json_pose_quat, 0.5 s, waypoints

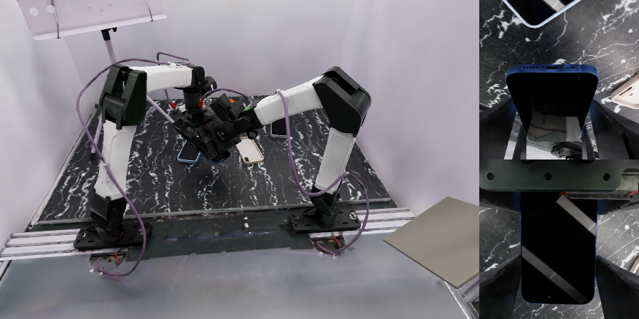R 250 6 100, 53 48 -70, 65 -76 -3, 72. L 295 44 95, -1 0 -100, 64 -77 -1, 72. Camera -503 -10 719, 75 -6 -66, -9 -100 0
{"right": {"position": [0.250, 0.006, 0.100], "rotation": [0.147, -0.867, -0.315, -0.358], "gripper": 0.072}, "left": {"position": [0.295, 0.044, 0.095], "rotation": [0.004, -0.940, -0.342, 0.005], "gripper": 0.072}}

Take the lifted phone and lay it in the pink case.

{"right": {"position": [0.251, -0.005, 0.090], "rotation": [0.141, -0.873, -0.300, -0.359], "gripper": 0.055}, "left": {"position": [0.310, 0.071, 0.121], "rotation": [0.002, -0.932, -0.362, 0.001], "gripper": 0.085}}
